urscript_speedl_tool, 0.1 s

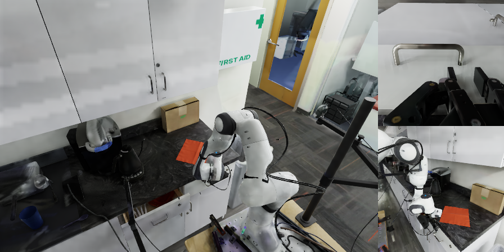R 125 1245 1003, -10 97 20, -87 1 -49, 31. Camera 1360, 0 61 80, 100 0 0

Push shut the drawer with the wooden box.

speedl(in_tool([0.032, 0.017, -0.007, 0.00, 0.04, 0.00]), a=5)
rq_move(166)
